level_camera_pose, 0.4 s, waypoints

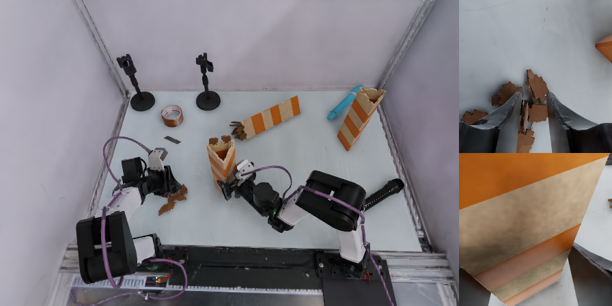R -42 868 458, -66 4 75, 75 -1 66, 73. L -233 918 448, 48 65 59, 88 -39 -29, 26. Camera 963, -4 85 53, 100 4 0
R489717365434504575575499566073 L442729362548565559588461471026

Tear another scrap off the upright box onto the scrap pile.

R491720364434509575575498566067 L443723359545570555589460477050
